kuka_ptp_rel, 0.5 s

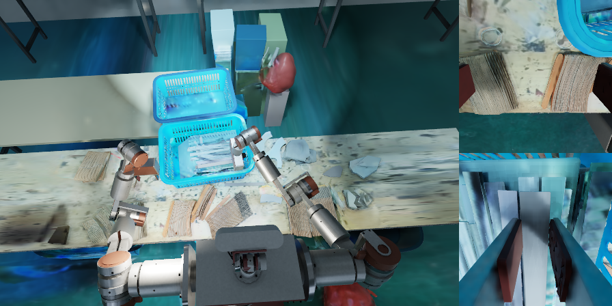R joints 160 -110 -113 -40 12 96 114, 600 -4 151, 22 6 -97, -97 -11 -23, 18. L joints -130 -75 113 -114 -41 139 -43, 473 428 261, 2 0 -100, 0 -100 0, 84. Camera -82 42 1402, 51 -1 -86, -6 -100 -2

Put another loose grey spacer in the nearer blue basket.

R: PTP_REL {A1 -0.33, A2 0.16, A3 -0.07, A4 -0.37, A5 0.00, A6 -0.04, A7 -0.10}
R: GRIP(35.6)
